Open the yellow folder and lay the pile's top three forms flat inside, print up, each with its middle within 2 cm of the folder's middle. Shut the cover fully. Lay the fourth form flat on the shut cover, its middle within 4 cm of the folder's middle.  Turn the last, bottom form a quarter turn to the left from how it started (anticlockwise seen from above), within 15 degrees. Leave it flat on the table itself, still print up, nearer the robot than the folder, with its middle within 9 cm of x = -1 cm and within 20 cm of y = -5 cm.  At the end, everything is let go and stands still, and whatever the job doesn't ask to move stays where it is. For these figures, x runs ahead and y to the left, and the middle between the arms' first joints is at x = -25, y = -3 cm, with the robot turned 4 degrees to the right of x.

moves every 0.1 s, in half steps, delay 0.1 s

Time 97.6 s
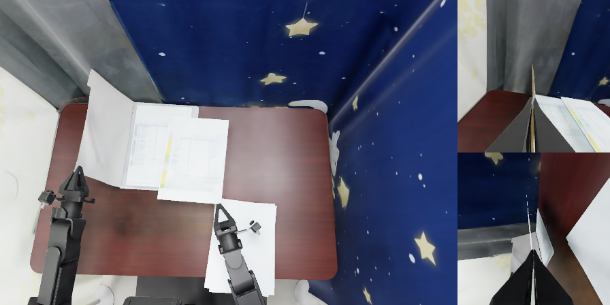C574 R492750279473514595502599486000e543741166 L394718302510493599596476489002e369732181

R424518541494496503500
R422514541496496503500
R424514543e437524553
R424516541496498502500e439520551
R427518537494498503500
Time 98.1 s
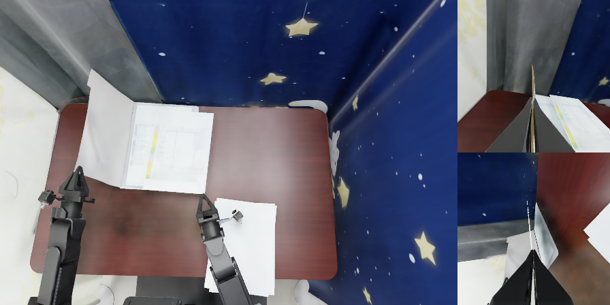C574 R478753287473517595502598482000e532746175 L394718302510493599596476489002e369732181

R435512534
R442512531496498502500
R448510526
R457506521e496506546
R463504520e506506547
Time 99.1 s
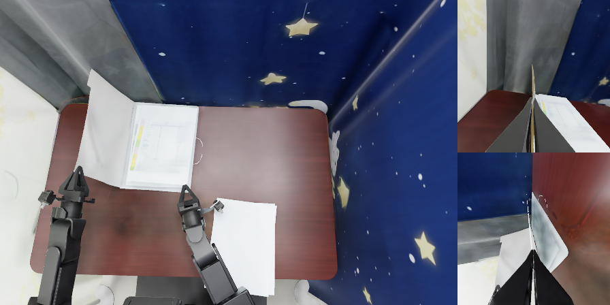C574 R465756295473521594502598479000e524749187 L394718302510493599596476489002e369732181

R468500514e507502543
R474496513500492500500
R489506509
R489506505
R487502506
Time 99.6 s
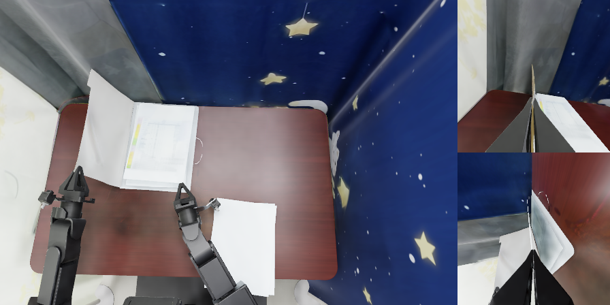C574 R462756296473521594502598478000e524750192 L394718302510493599596476489002e369732181

R487502506
R491502505
R494502503
R496502500
hold
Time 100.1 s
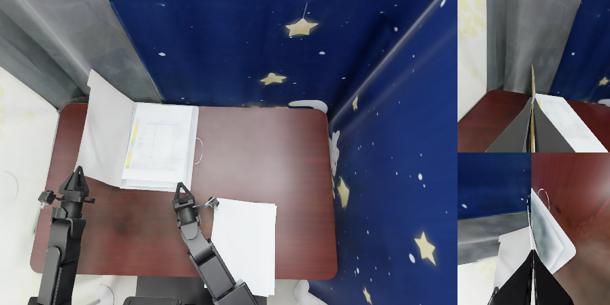C574 R461756296472522594502598478000e524750193 L394718302510493599596476489002e369732181

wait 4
R498508500496500502500
R496520500492502501500
R498516502496502500516
R498508504498502500516e501500506
R502502502500502500512
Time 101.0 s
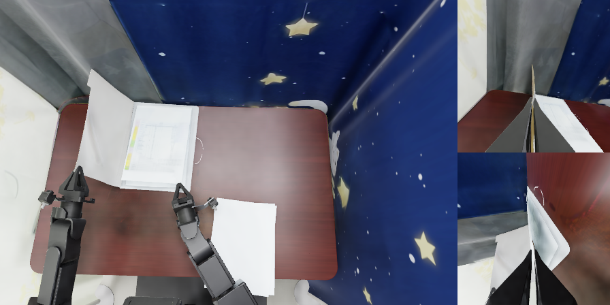C574 R460759296472525593502597475009e524750193 L394718302510493599596476489002e369732181

hold
R504504498
R504504498
R504504498
R502510498493500495500
R502514498487498492500
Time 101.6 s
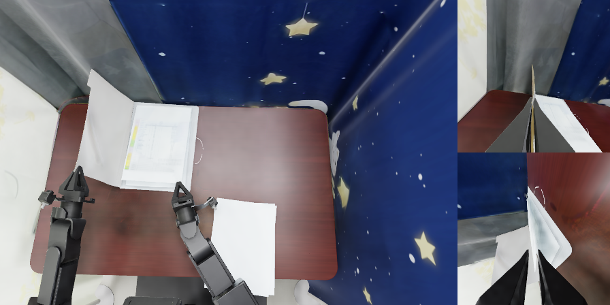C574 R460761296472527592503596473015e524750195 L394718302510493599596476489002e369732181

R500506502485498492500
R499498508483498490500
R497484512489500493500e500500534
R493478511492500497500e498500534
R495480493
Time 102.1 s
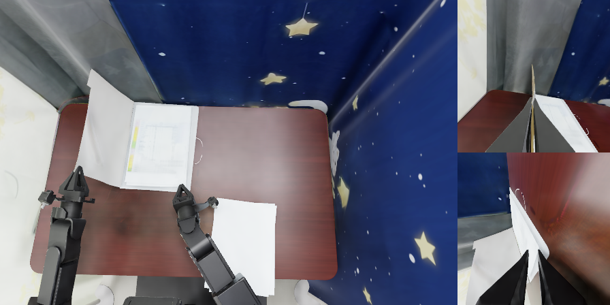C574 R460767296475544586513590458015e524750197 L394718302510493599596476489002e369732181

R505480476
R511484463
R510492449
R511472447
R508442451
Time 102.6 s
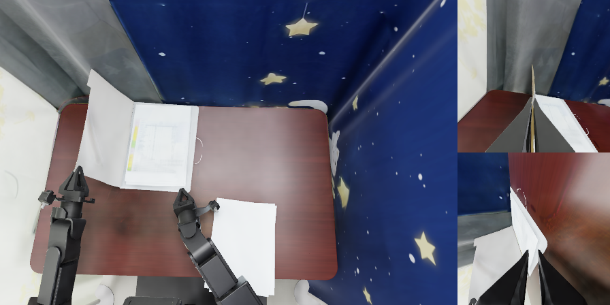C574 R462765290474546585514589457015e527750195 L394718302510493599596476489002e369732181

R506422465505500507500
R504424470505500507500
R505456478
R500476486
R499494490
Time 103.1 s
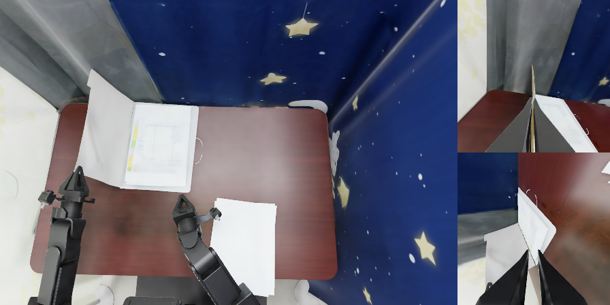C574 R463753285473544586513590458015e527749191 L394718302510493599596476489002e369732181

R499496490
R499496490
R499496490
R499496492
R498494496
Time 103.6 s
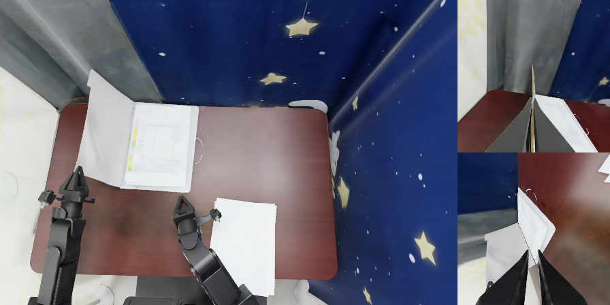C574 R463753284473544585513590458015e527749190 L394718302510493599596476489002e369732181

hold
hold
hold
hold
R523498495502502500500 L514496500499500508500
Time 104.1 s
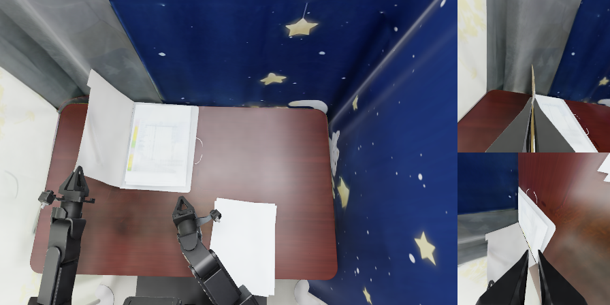C574 R463753283473544586513590458015e528749189 L394718302510493599596476489002e369732181

R543496491504504500500 L528492499500500516500
R568498486506504501508 L542488499501500522500
R582498488506506501508 L556490501501502524500
R582496488506506499505 L556490503502502520500
R578494487506504501506 L556494503504502519500
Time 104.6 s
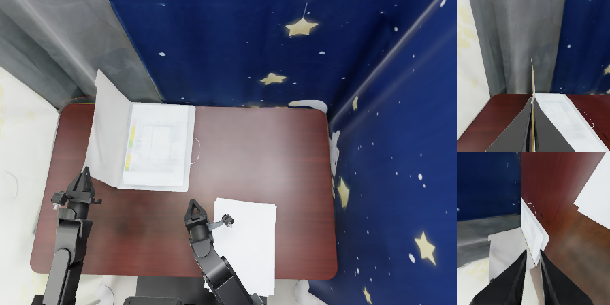C574 R475752280475540588512592462022e536747183 L401717301510495599599495490003e370733182

R580494488508504503506 L558496501504502521500
R586496488508506501500e547474445 L558496501502502520500
R555502493e523484462 L540496503501502510500
R554498488502506500506 L540498503501502512500
R564490488508506501506 L546502504502500520500
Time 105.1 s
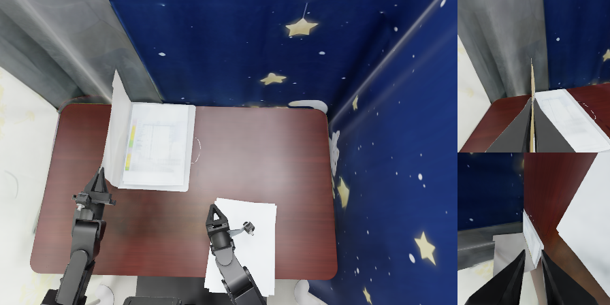C574 R489751276476535590509593466028e548742172 L412717301511496599599513489003e373736186

R587496478506506499500 L558504501502502520500
R556506485 L540500503503502510500
R551498482504504500505 L538502505503502510500
R555490475508506503505 L544508503502500520500
R574506455504506500500 L558510503501502522500
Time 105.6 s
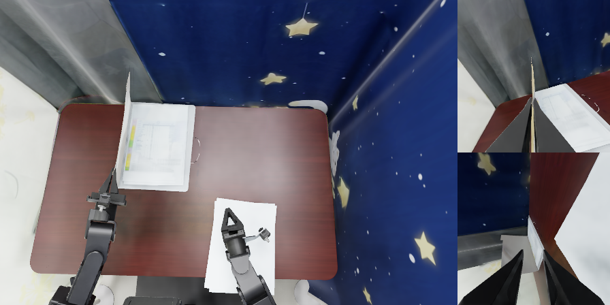C574 R502748272479529593507596472035e556735164 L421719300511498599594531490003e377738188

R550508472e520466454 L540504505503502510500
R542510471500504498500e510468455 L535506506503502510500
R545502461506506501500 L542512505502500520500
R556514438 L554518505501502522500
R539520458 L537508507501502512500
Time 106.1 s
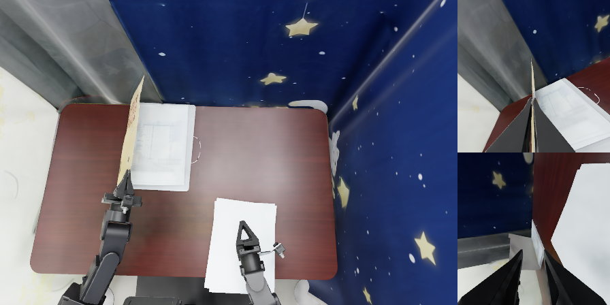C574 R513747262480523595504597477036e561725150 L430722300511499599587548491003e382741190

R533516462500504496500 L535512506501502512500
R532510452506504501500 L542516505504502521500
R539528426498504500500 L554526505501502524500
R530536449493502495500e497460457 L536516504501502512500
R527526457497502494500e490466463 L534514506501502512500
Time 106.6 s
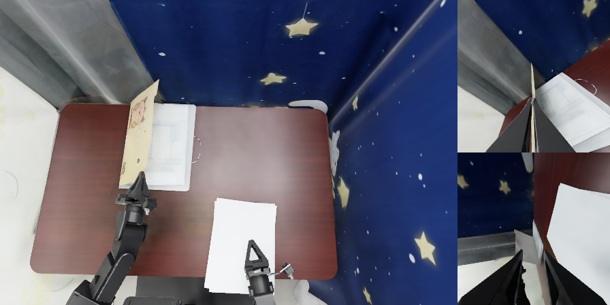C574 R518747248481521596502598479036e564713138 L438727300512501599577563491003e386743192

R529514447502506496500 L536522504502502520500
R528526421496506498500 L548530506501502524500
R521534446492504497500 L534518506500502514500
R524526455496504498500 L534520506501502512500
R527516447504504498500 L534524506502502520500
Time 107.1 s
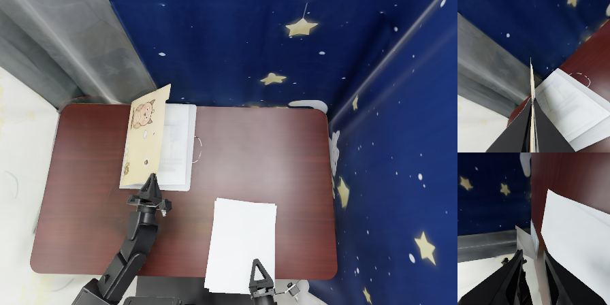C574 R522748236483519597502598481036e563703129 L445733299512502599566574491003e389744194

R528528421 L544538505499504524500
R521536442493504495500 L530522506500502514500
R522528448497504496500e483474476 L528524505498502514500
R525516443 L532530506499502522500
R530528421496506498500 L538540505499504524500
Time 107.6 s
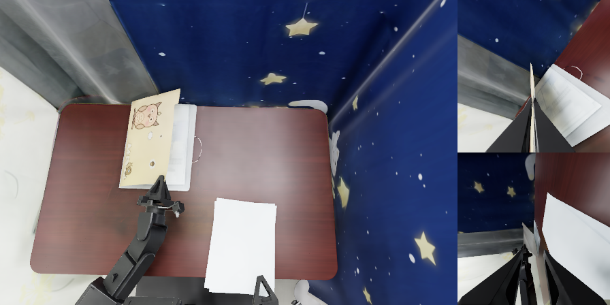C574 R525748224484513598500599486036e561695124 L450740299512505599552585490003e391745195

R521530442494504497500 L528524505498504514500
R520536448495504495500 L526528505498502516500
R523532442500502496500 L528534505499502522500
R525544428496504498500 L532542506497504522500
R519570440493502495500 L526538505498504520500
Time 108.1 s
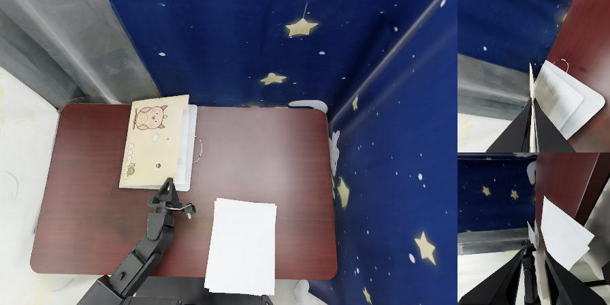C574 R528750210486511598500599489036e559690121 L455749299512508599536593488003e393746198

R513584457493502495500 L524536505498502520500
R511568479494502497500 L520524504499502512500
R506560497 L515514506497502508540
R504554502 L513508508497502510540
R506548503 L515504510496502516540
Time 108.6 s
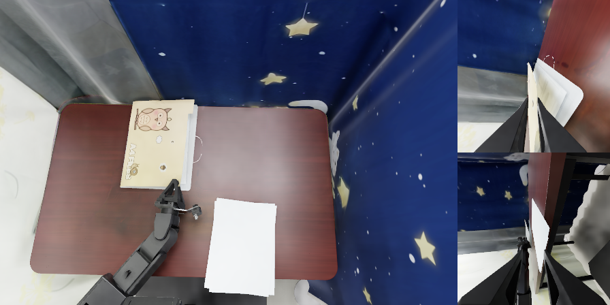C574 R530762202486514598501599486036e557694121 L458756299512513599523596485025e394746200

R503528504e485522504 L514504514493502521521
R504512502e488510501 L516502514491504523509
R508510503 L516498514493504523500
R512510503 L514494514496504520500
R514510504 L513492512498502516500
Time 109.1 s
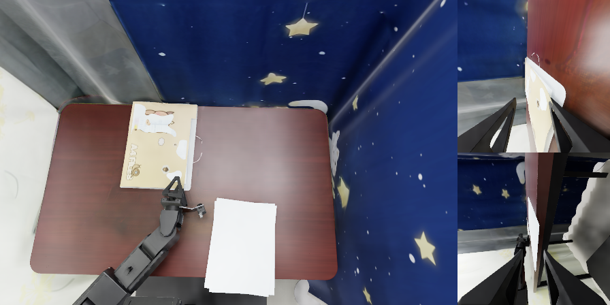C574 R529766202485515598501599485036e555697122 L460761300509525596503597474055e394746204

R511508507 L509488493501502508500
R505504507 L507488477
R503500504 L505488462
L500498452
L489476454
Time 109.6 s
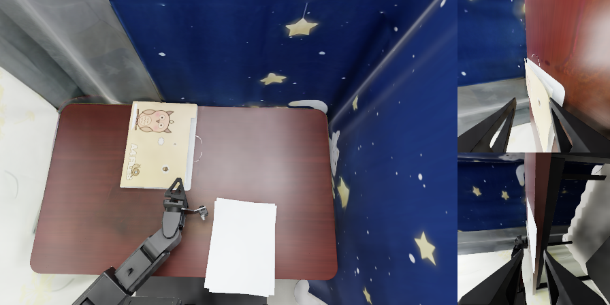C574 R530767202486515598501599485036e555698122 L461760297508526596499597474055e394746204

L482446466
L490444483
L479444489503500492500
L463450489497496492500
L455438490499496490500
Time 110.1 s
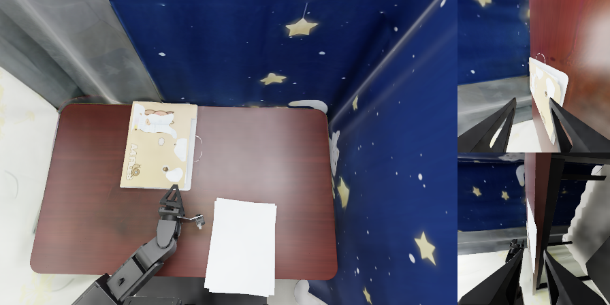C574 R530767202486515598501599485036e555698122 L458751291510527596499596473055e390745200

L444442497500494484500
L434452500498492482500
L421460500496488481500
L447470502497492488500
L449470502497492488500
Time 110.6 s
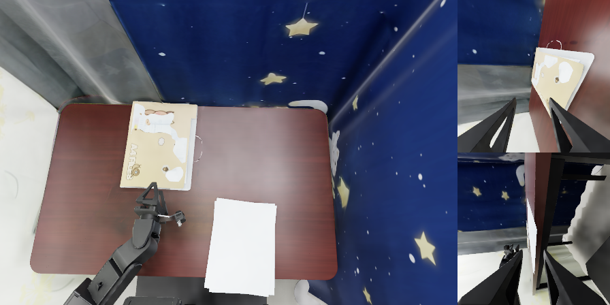C574 R530767202486515598501599485036e555698122 L445740291508529595515594470055e383742196

L441470501494494481500
L421460502498490482500
L441470501499492492500
L448472500497492490500
L443468501494492481500
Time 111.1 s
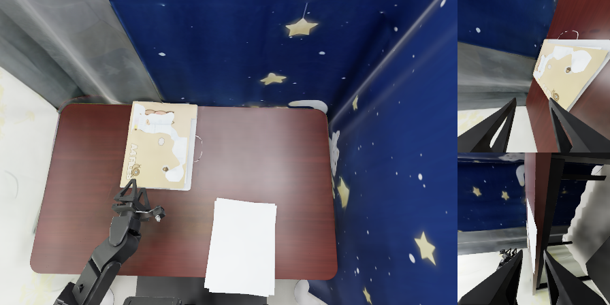C574 R530767202486515598501599485036e555698122 L433733292508532594530589467055e378740192

L419458504498488484500
L443470501499492490500
L450476500499492492500
L458480499495494487500
L447474502497492492500
